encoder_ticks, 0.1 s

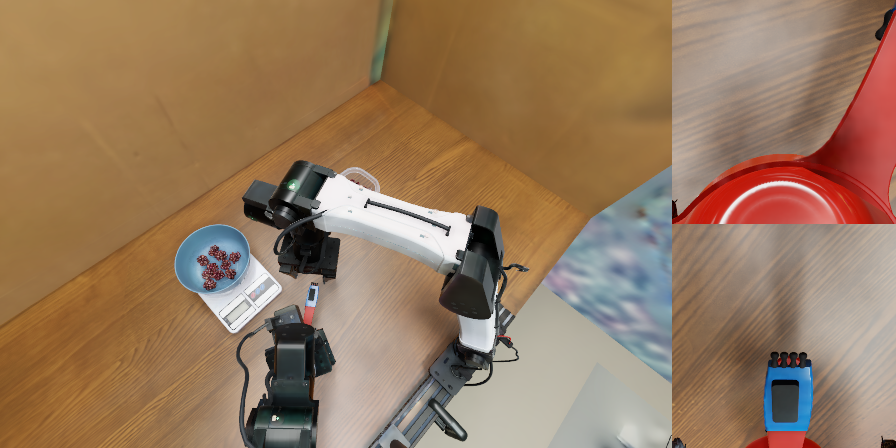R joints 23 114 110 -91 -10 74, 327 -82 173, -13 13 -98, -77 -64 1, 52. L joints -44 82 46 -21 -2 -22, 253 9 98, 41 -36 -84, -41 -89 18, 63. Camera 152 25 766, 33 -33 -88, -68 -73 1
2311,3348,3299,1017,1930,2884,52,1543,2975,2568,1810,2023,1799,63

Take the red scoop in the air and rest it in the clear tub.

2293,3330,3282,1011,1904,2903,51,1528,2987,2591,1827,2013,1795,58
